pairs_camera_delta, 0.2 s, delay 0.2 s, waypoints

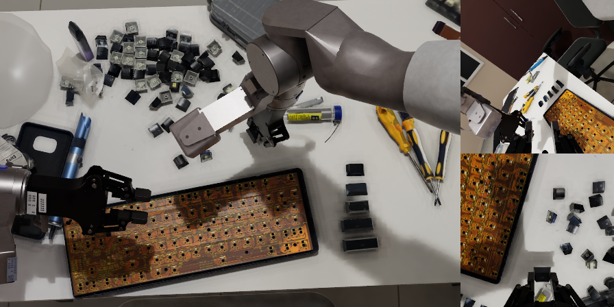R 41 -34 1070, -10 31 95, -48 -85 22, 21. L -114 66 929, 99 12 12, -17 85 51, 26. Camera 1084, 0 -26 -97

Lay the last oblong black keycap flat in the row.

R: position x=+63 y=+6 z=-4 rotation rx=+0.0 ry=-7.0 rz=-25.4 grip=-10 | L: position x=-1 y=+0 z=-1 rotation rx=+0.2 ry=+0.5 rz=-0.2
